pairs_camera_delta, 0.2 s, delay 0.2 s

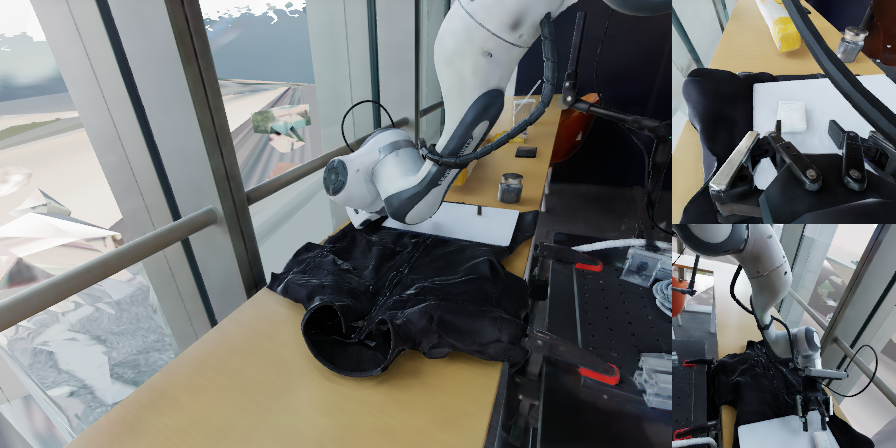R 210 -36 860, 62 13 77, 75 18 -64, 65. Camera 407, -10 -89 -44

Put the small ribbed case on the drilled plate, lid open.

position x=-7 y=+1 z=+15 rotation rx=+1.9 ry=-1.3 rz=+0.1
